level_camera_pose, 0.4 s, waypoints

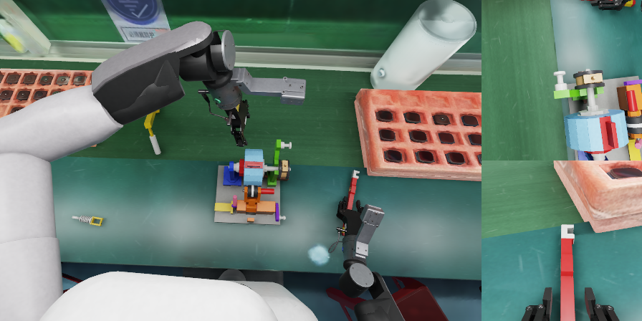R 359 822 141, 27 48 84, 95 0 -30, 35. L 11 583 291, 24 97 -1, -13 2 -99, 69. Camera 841, 0 94 33, 100 0 0
R590706285527548584595500470035 L503646323524597499487502401069

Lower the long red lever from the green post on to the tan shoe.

R590706287526548584595501470023 L503645323525597498486501401070
